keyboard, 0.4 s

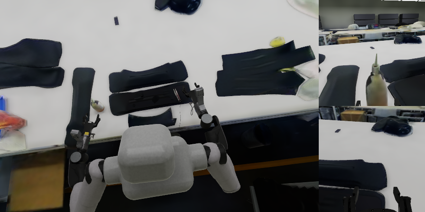R 184 1021 412, -26 31 91, 96 0 28, 69. L -434 1084 238, 12 17 98, 99 0 -12, 69. Camera 1182, -1 96 27, 100 1 0

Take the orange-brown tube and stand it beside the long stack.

L> f1
